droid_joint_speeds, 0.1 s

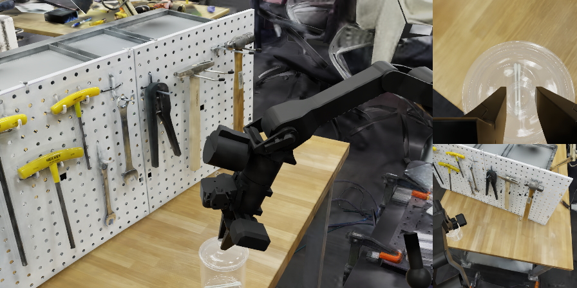R joints 43 130 105 -42 0 0, 388 362 130, 29 27 -92, 68 -73 0, 17. Camera 13 972 731, 47 -73 -49, -84 -54 0

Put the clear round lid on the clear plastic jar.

[0.00, 0.00, -0.01, 0.03, 0.01, 0.00, 1.00]
